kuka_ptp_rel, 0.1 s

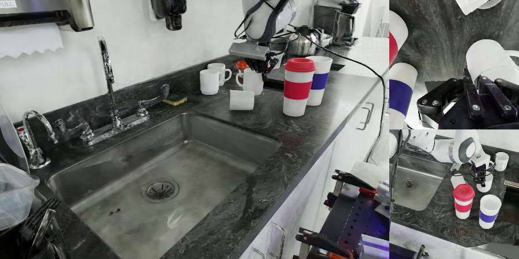R joints -7 21 -19 -116 -19 144 81, 558 -322 88, 2 -36 -93, 100 -3 3, 9. Camera 113 582 384, 59 -66 -46, -76 -65 -4

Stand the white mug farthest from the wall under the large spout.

GRIP(0.3)
